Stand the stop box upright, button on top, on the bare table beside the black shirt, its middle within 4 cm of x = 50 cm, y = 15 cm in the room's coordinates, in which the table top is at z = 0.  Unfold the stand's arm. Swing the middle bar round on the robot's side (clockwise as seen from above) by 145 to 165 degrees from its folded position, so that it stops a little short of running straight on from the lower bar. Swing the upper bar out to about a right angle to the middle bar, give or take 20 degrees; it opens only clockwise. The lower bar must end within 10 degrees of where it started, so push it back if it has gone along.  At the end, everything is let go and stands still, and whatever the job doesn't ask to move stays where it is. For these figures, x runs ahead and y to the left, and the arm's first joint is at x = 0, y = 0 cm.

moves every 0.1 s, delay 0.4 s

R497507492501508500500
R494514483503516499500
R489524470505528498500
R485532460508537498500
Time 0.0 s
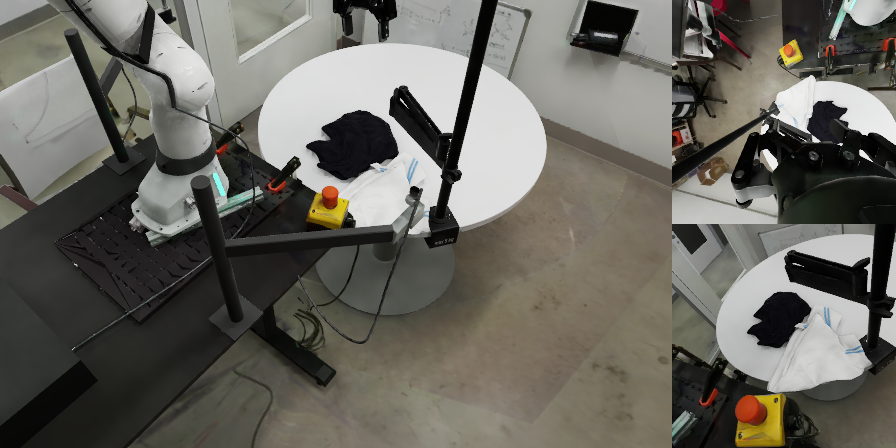C550 R516646491510597478426522563083e410556444

R481537454510543497500
R478539451511547496500
R476539451511548495500
R475539453511549495500
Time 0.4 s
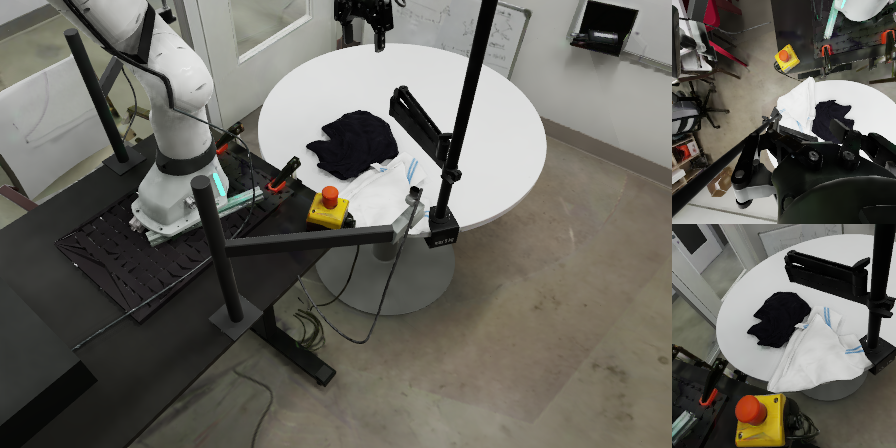C550 R515650485507597477437522575083e409556444

R475539454512550494500
R476539455512550494500
R477540456511550495500
R477541457511550495500
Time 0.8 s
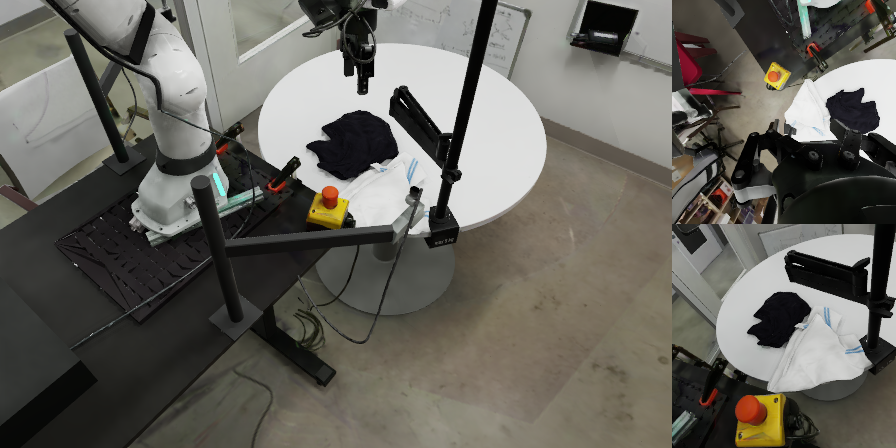C550 R510662470500599483477517596083e404557443

R478545458509540496500
R479549458507530497500
R483547464504518498500
R487544468502510499500
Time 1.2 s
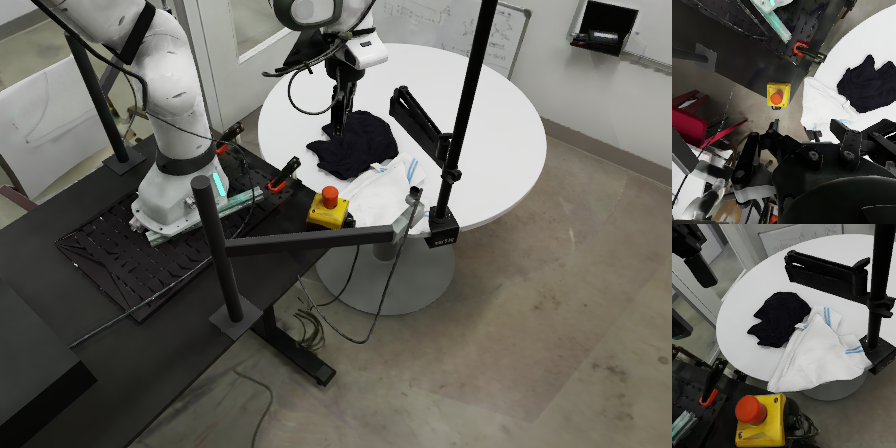C550 R504675455498600493527508596083e399558444

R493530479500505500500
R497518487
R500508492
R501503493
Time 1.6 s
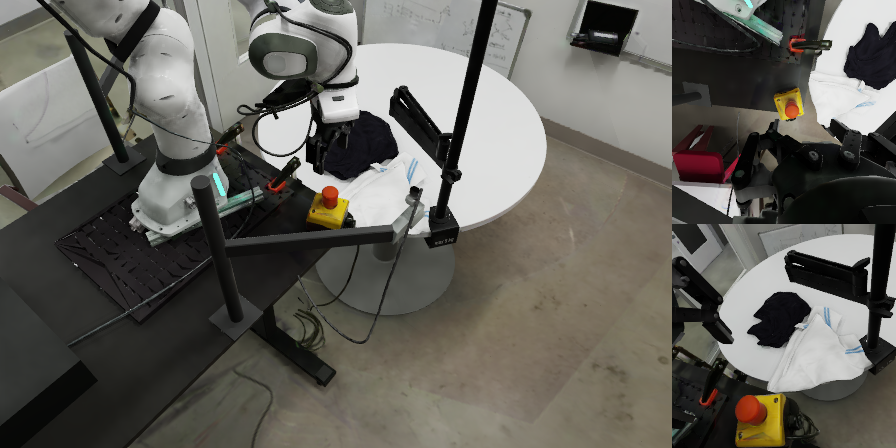C550 R498688443500600501554499584083e400557446

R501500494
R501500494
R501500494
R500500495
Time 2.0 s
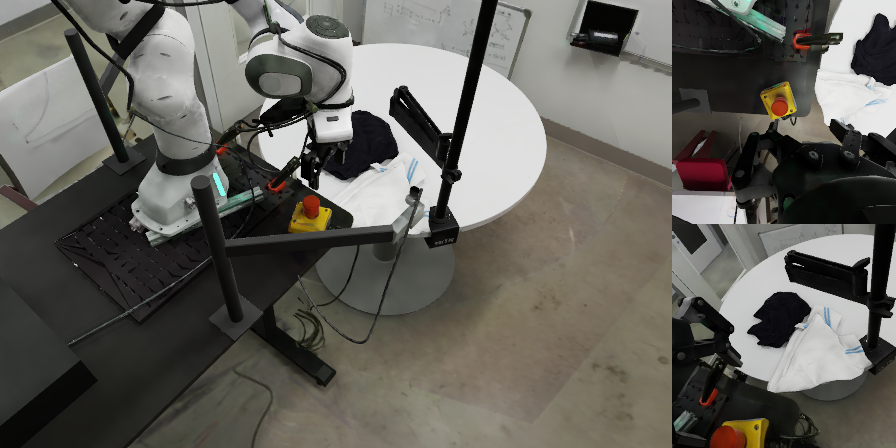C550 R496694440499600501557500582083e405556446

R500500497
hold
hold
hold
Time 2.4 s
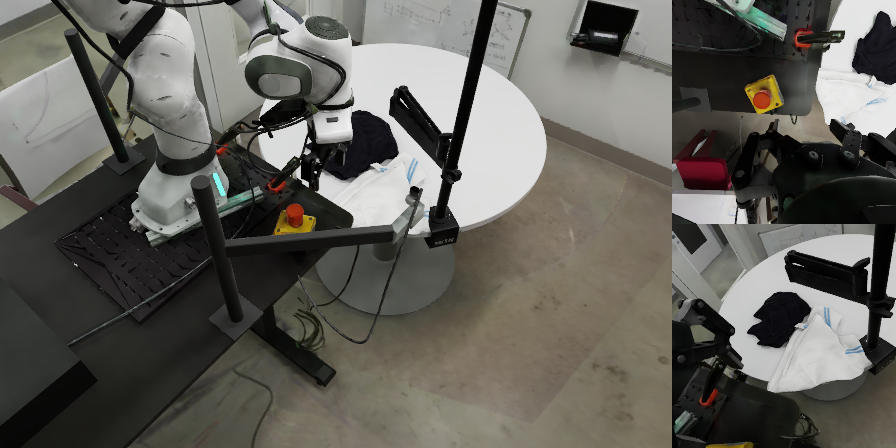C550 R497694440500600501557500582083e405556446

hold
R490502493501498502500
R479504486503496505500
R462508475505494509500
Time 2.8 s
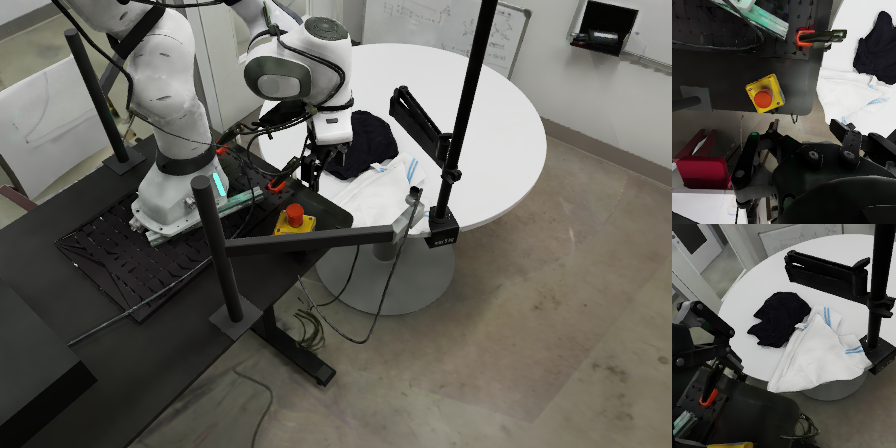C550 R497694439500600500556500583083e405556446

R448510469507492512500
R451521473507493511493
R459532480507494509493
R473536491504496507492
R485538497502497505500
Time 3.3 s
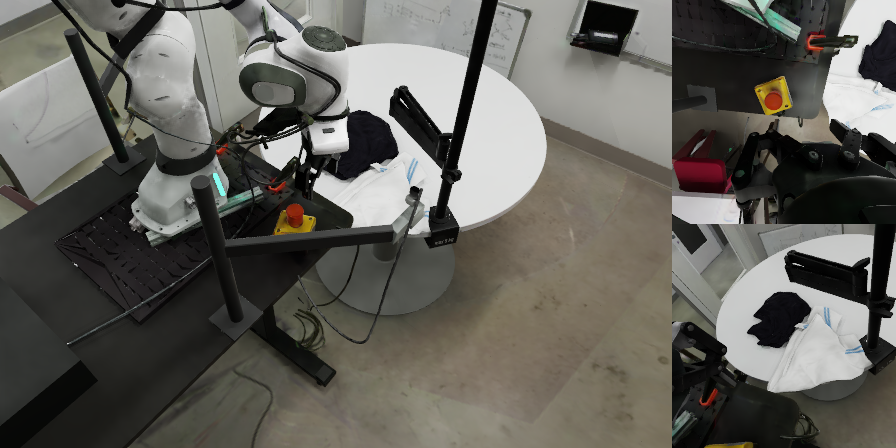C550 R491696433495600503553500585083e405556445

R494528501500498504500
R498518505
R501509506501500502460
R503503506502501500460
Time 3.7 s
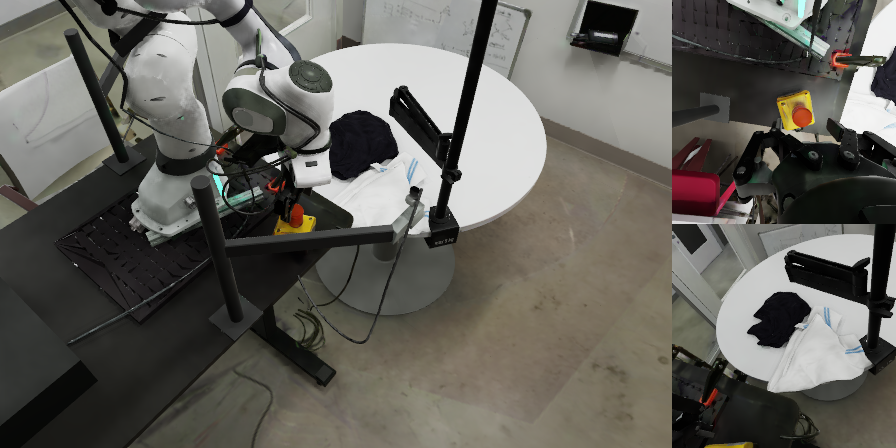C550 R480703426488599508548499588074e408556444

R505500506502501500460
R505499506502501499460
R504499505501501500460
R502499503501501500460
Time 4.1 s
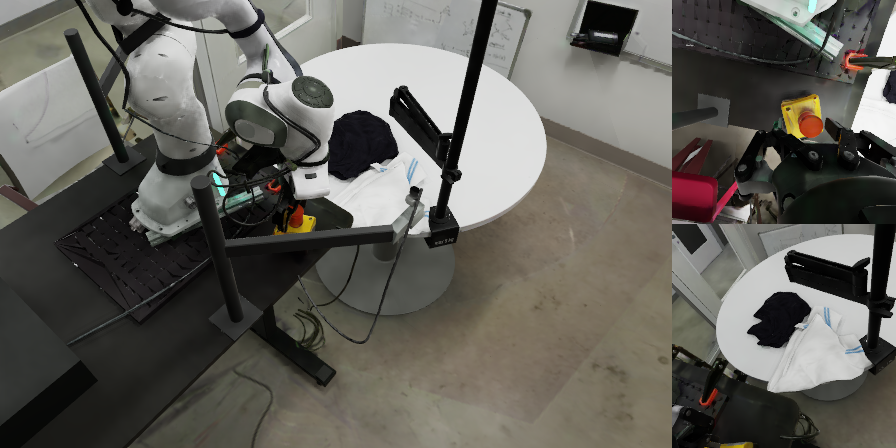C550 R478709425485599507546501589071e417555444

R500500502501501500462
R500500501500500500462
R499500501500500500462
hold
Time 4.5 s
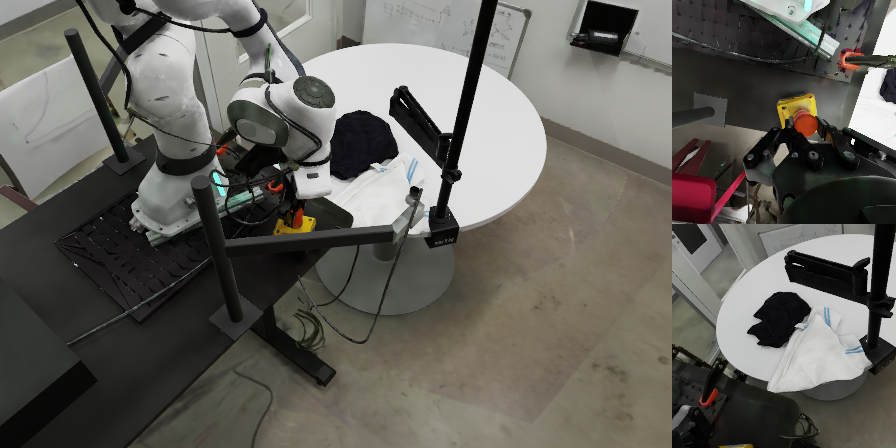C550 R479709427485599508547500589038e418555444

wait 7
R499486501
R499472501
R501449504
R504428503
R513425520498502497490
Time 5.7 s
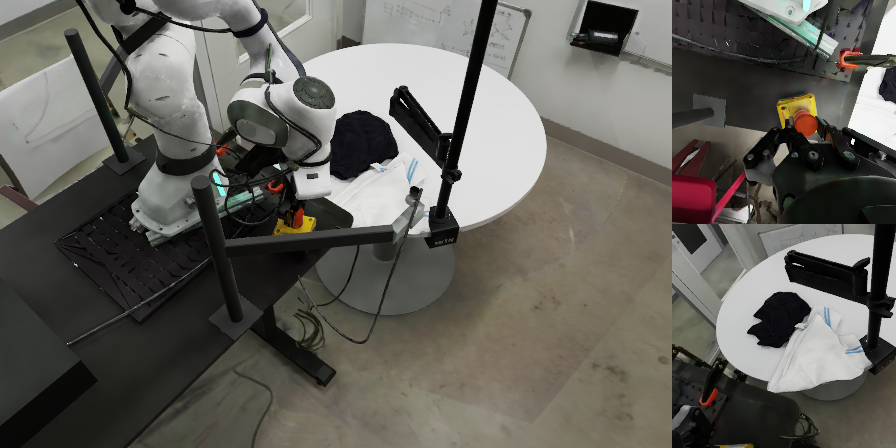C550 R479709427485599508547499588038e417555444

R519430537498503496490
R523451558498501497490
R526470573498499499490
R527485580498498500490
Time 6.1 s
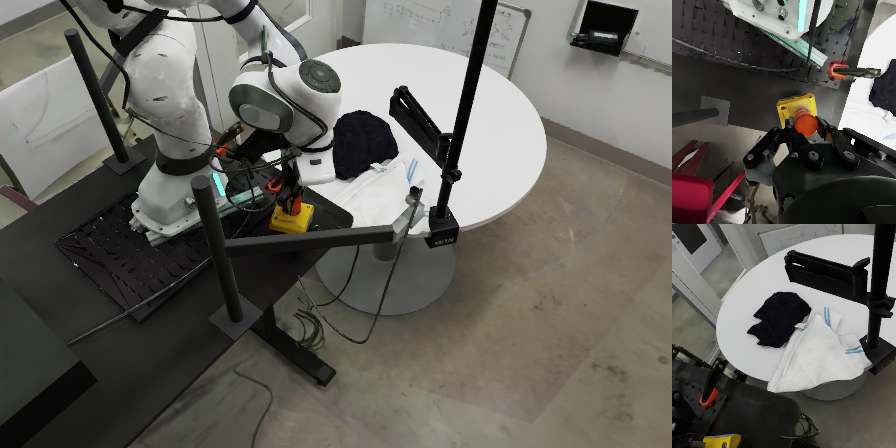C550 R479699430482598510545499590038e406556444

R527493581498497502490
R530497579498497501490
R535498577498497501490
R534501578497498501490
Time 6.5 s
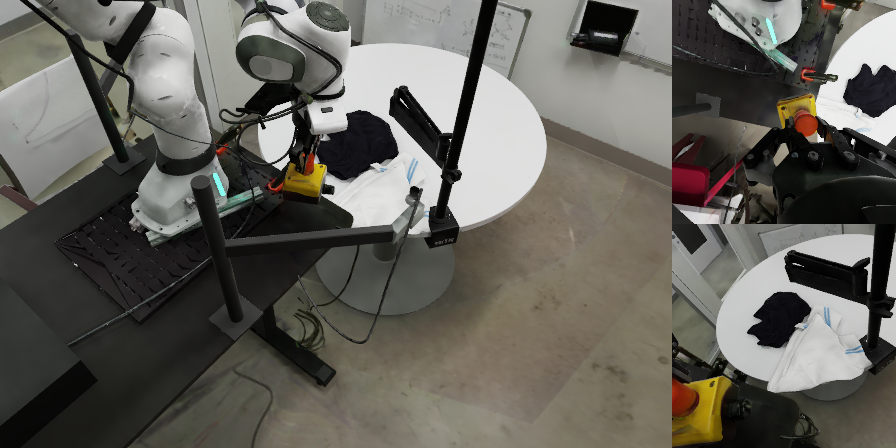C550 R486685446486599509542497591038e393560443

R533504580497498501490
R527509583497497501490
R522513584497497501490
R515518585497497501490
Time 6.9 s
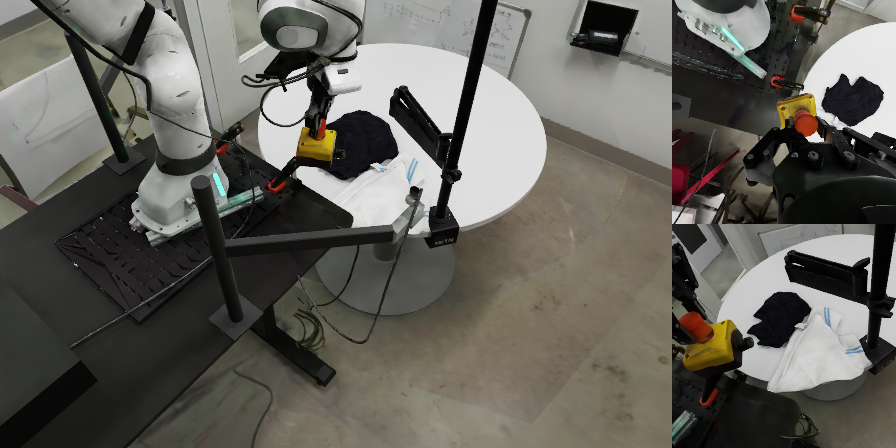C550 R492684472485598509536497593038e402558442

R509521585498498501490
R502525585498498501490
R496528584498498501490
R489531582498497500490
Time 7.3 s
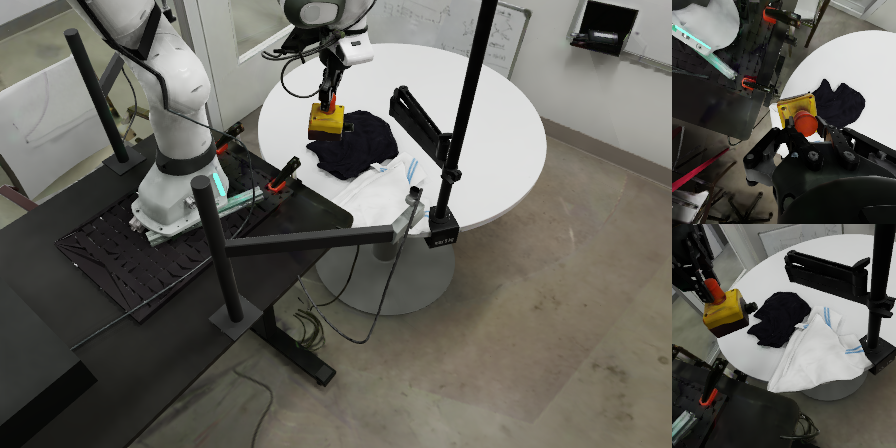C550 R496686493485599508530497595038e416554448

R484534581499497500490
R478536579499497500490
R475537578500498500490
R473538578500498501490
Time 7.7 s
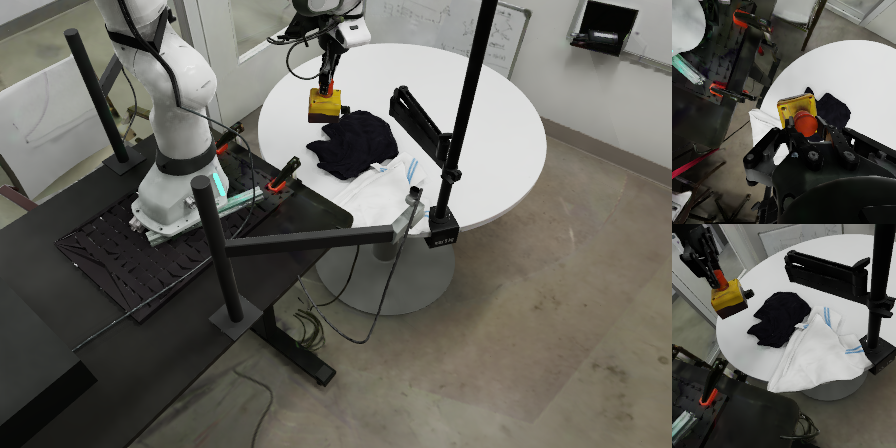C550 R494693520484599505523499597038e430554463

R473538578500498501490
R473539579500498501490
R472540580500499500490
R474548576
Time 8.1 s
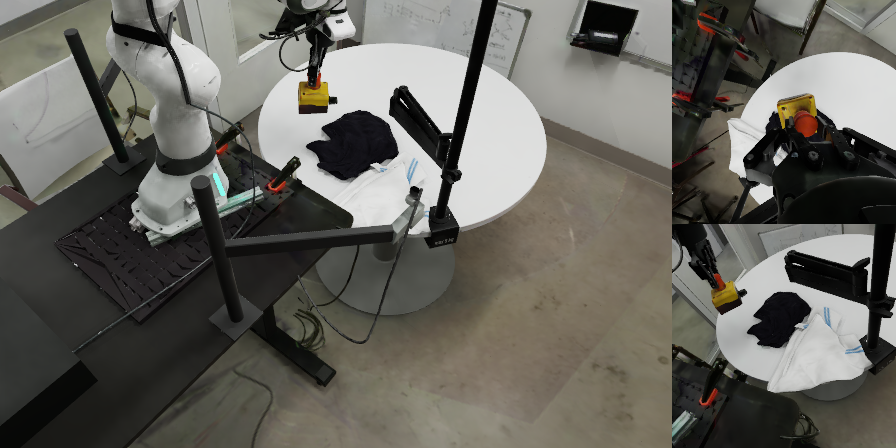C550 R485703542484599503516499599038e438558477

R476555571
R485564554500503500490
R493570539500503500490
R501563525500504500490
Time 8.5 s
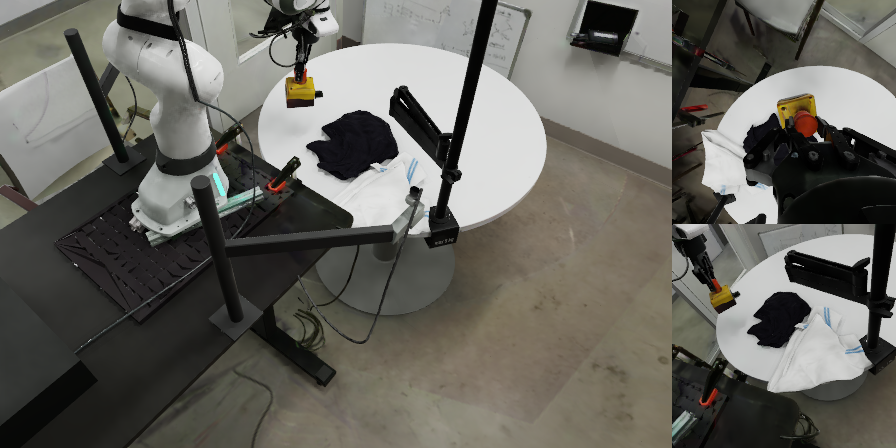C550 R474714562483599502511500599038e444565493

R504553517500504500490
R505535514500504500490
R504521513501503500490
R504509512501503500490
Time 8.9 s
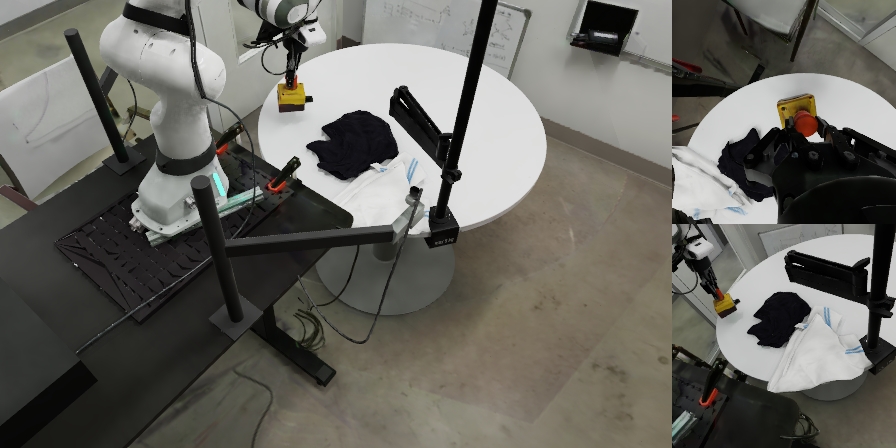C550 R467731575483599502510500600038e448577508

R504503511
R503501509501503500537
R502501507501503500537
R502501506501503500537
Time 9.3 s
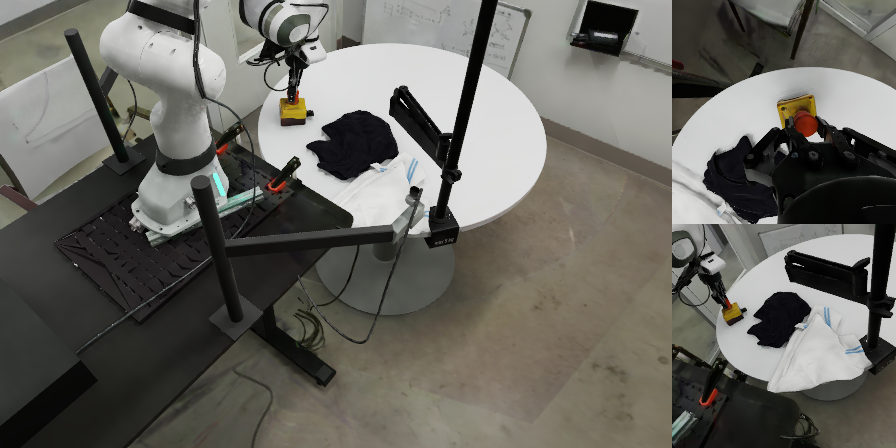C550 R467743577483599501511501599038e452586515

R502501506501503500530
R501502504501502500522
R500502503500502501513
R499503501
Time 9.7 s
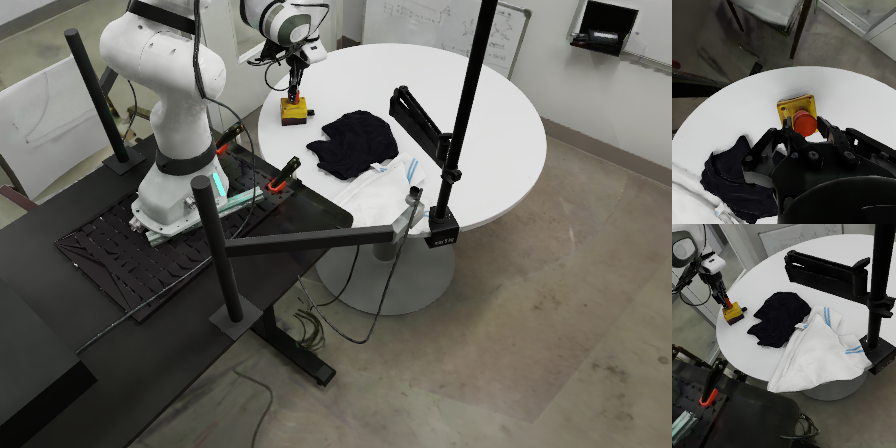C550 R468743578483599501511500599049e452587516

R500502500
hold
hold
hold
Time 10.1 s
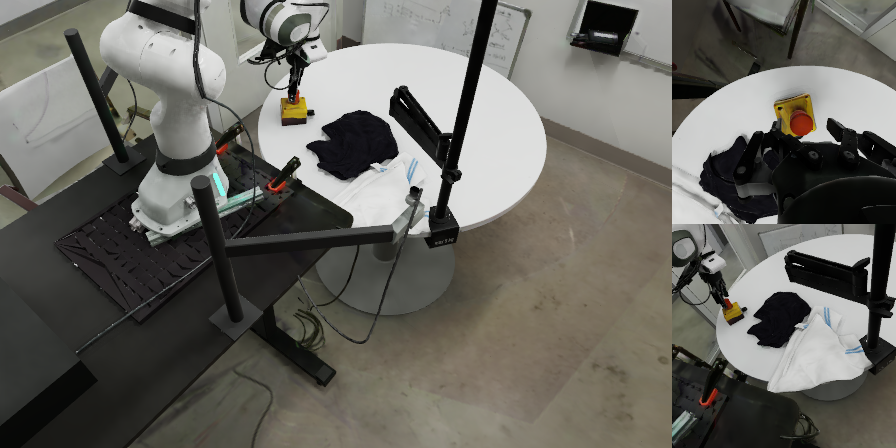C550 R468743579484599502513500599075e453587516

hold
hold
hold
hold
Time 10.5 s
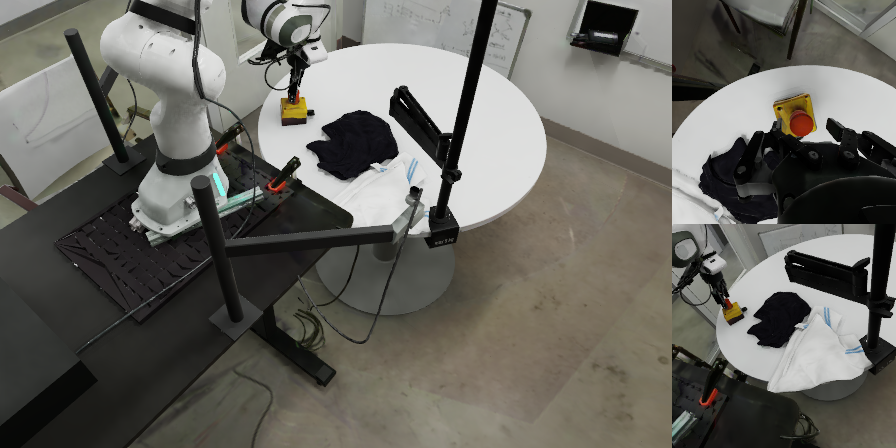C550 R468744579483598503514500599074e453588516

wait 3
R503485499
R505471499
R514448494
R522430488
R538426472498500498500
R549429457496500496500
R555438446494499494482
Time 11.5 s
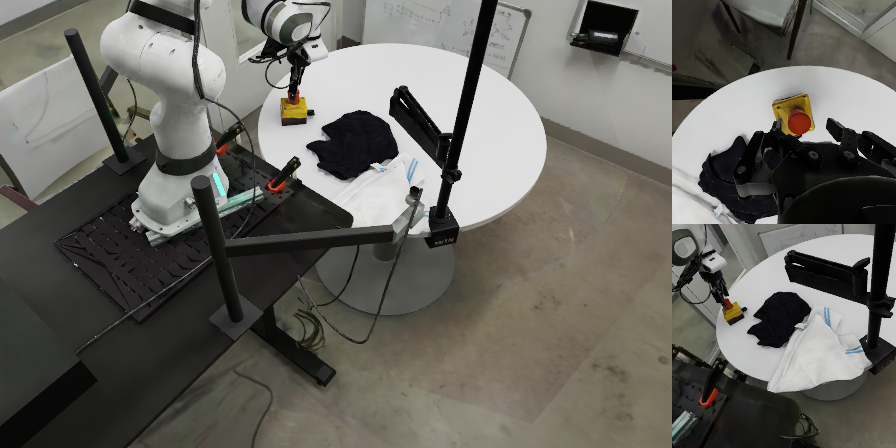C550 R469741580483598503513499599074e453586514

R557446441493499493482
R556451442492498493472
R555453444492498494481
R555455446493498494476
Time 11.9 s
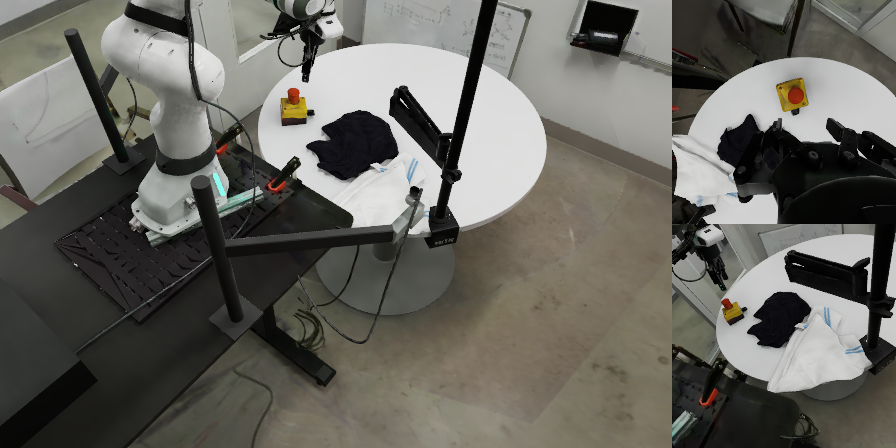C550 R482723576485599501513501599073e451576505

R556455448493498494484
R558458447493498494473
R559461447493497494481
R559466446493497494476
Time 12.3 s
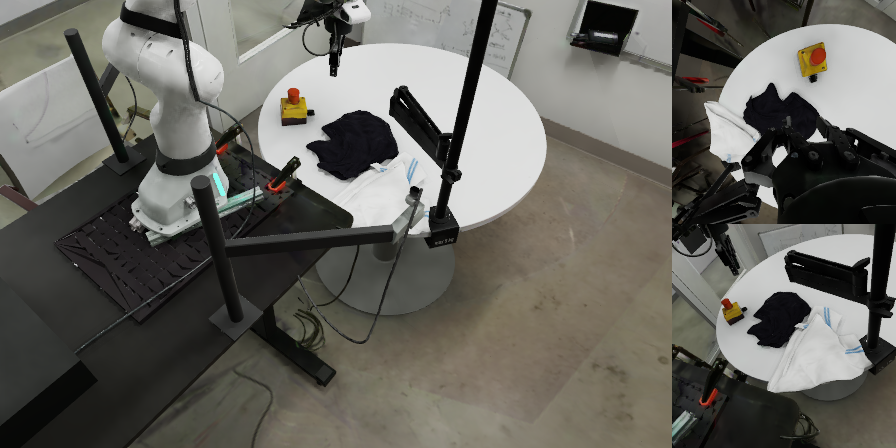C550 R502709560493600493514508599044e449568495

R559471444493496495484
R559477442493496495484
R559482441494496495492
R558488439494496495500
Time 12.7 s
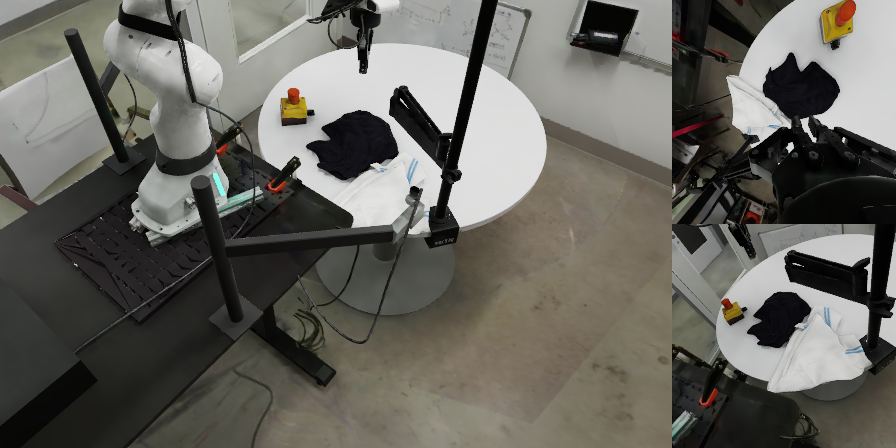C550 R522697544501599485515515598017e449565488

R557492439493496495500
R556497441493496495500
R557501445494495495500
R550504456497495496500
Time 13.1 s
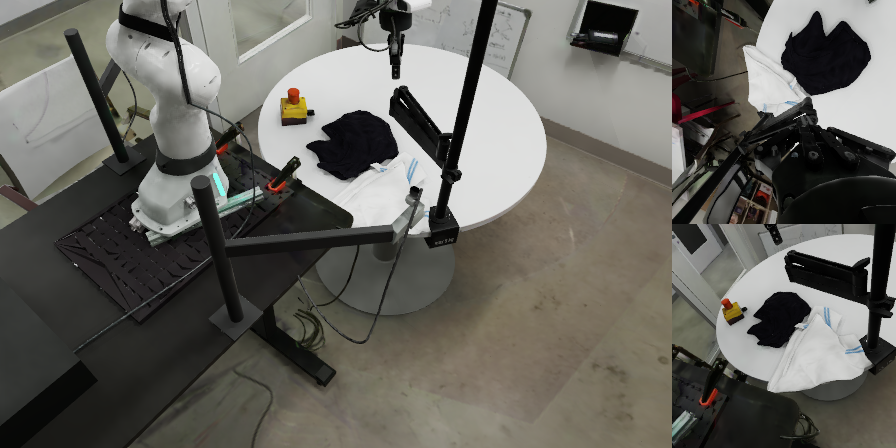C550 R541691525509597477516521596000e452564483

R544505465499495498500
R529504482500496499500
R518503495500496500500
R510502505501496500500
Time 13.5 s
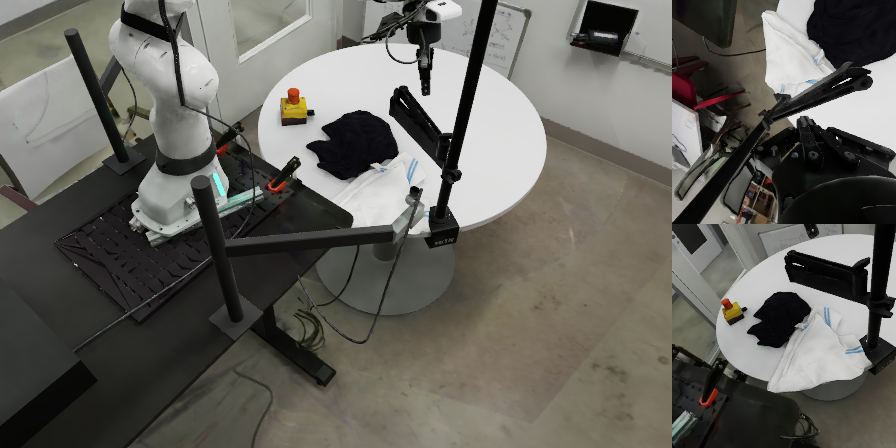C550 R557688504514594470518527595000e456565481

R506502508501495500500
R505501508501495500500
R504501507501496500500
R503501507501497500500
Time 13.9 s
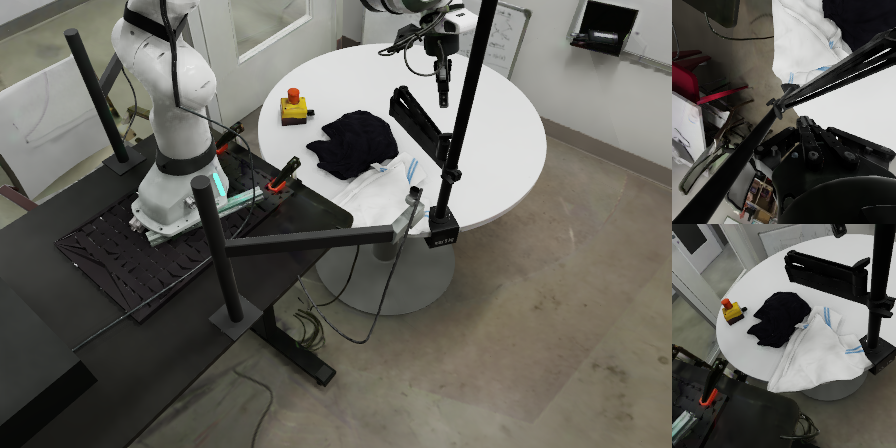C550 R565689496515594469518529594000e459567481

R502502505
R501502504
hold
hold
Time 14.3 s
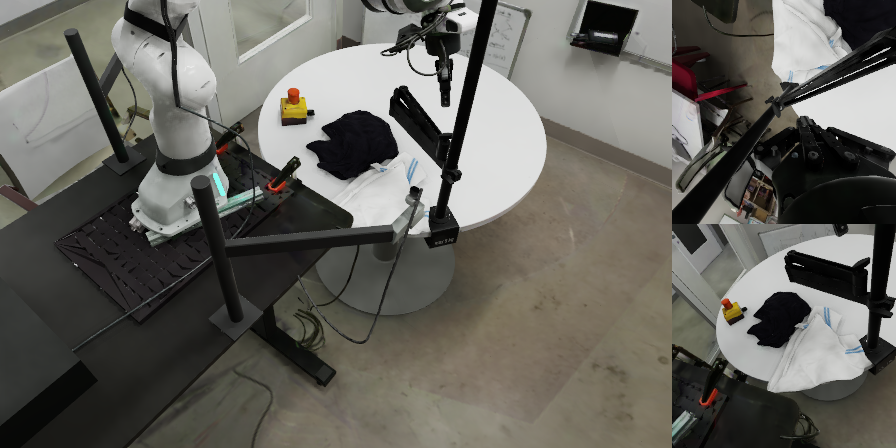C550 R566689497516594469516529595000e460567481

hold
hold
hold
hold
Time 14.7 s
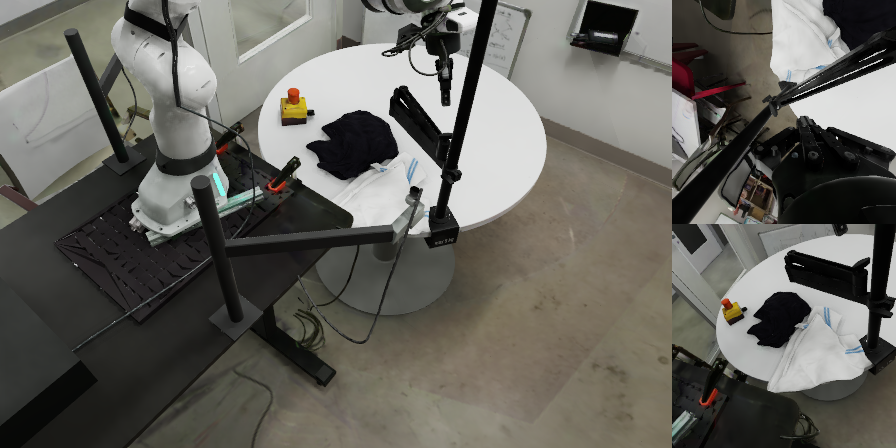C550 R566689498517594470514528595000e460568482

hold
R502509497
R504518494
R507532489
R509542486500501500500
R509544485
R508541485
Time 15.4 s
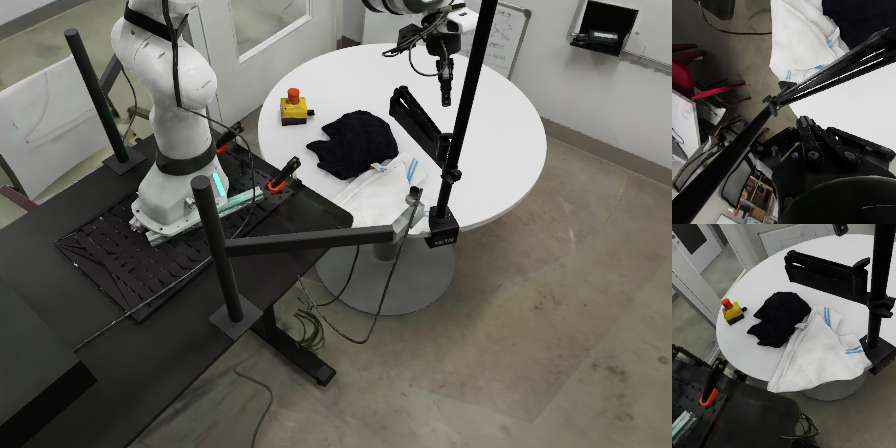C550 R566690498517594470515528595000e461568482

R489528481500500502500
R470516477499500504500
R450507475501499506500
R435501475502497507500
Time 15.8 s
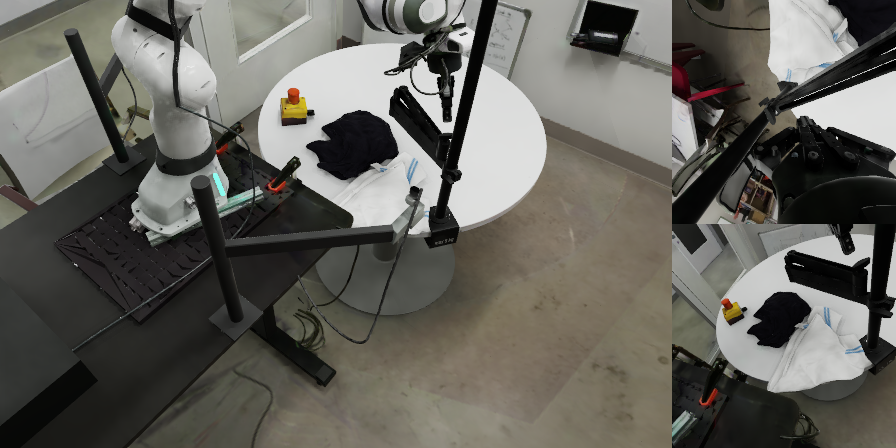C550 R568701495517594470515528595000e465572485

R414500475505496511500
R392501474508495515500
R381501482511493517500
R375500491514493518500
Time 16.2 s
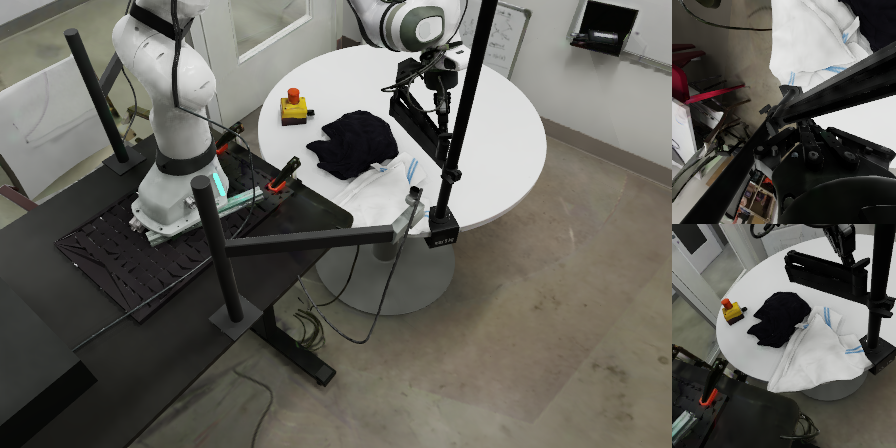C550 R566707491516594470514528595000e467573485

R375500504516492518500
R377499514517491517500
R380498526516490515500
R383497535515489514500
